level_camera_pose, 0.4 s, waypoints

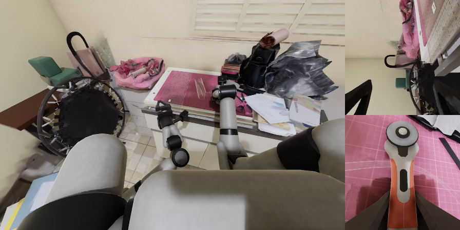R 294 413 553, 27 64 72, 96 -20 -19, 29. L -62 367 402, -34 1 94, 0 100 -1, 77. Base. Camera 429, 0 72 70, 100 1 0
R574603388527564572596480481029 L484592350466501594500600499077 B500500500

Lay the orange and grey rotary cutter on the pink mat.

R573604388528564571596479481046 L484592350465501594501600499078
